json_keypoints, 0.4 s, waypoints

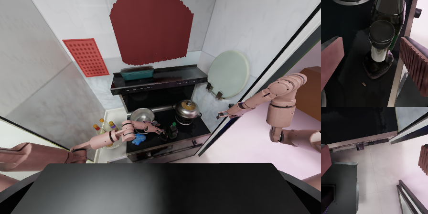R 436 -438 397, 30 0 -95, 4 -100 1, 81. L 463 -2 225, 35 -60 -72, -86 -51 0, 57. Base. Camera 59 -1 903, 69 0 -72, 0 -100 0
{"right": {"points": [400.3, -437.9, 511.3, 434.5, -387.0, 396.4, 438.3, -488.3, 397.3]}, "left": {"points": [421.0, 69.4, 311.5, 430.4, -22.0, 225.2, 496.6, 17.3, 225.1]}, "base": [0.0, 0.0, 0.000]}

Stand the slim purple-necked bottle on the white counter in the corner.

{"right": {"points": [400.5, -437.9, 511.3, 434.6, -386.8, 396.4, 438.4, -488.2, 397.3]}, "left": {"points": [468.4, 138.2, 317.6, 506.6, 64.0, 222.9, 548.8, 129.6, 220.7]}, "base": [-0.3, 0.1, 0.000]}
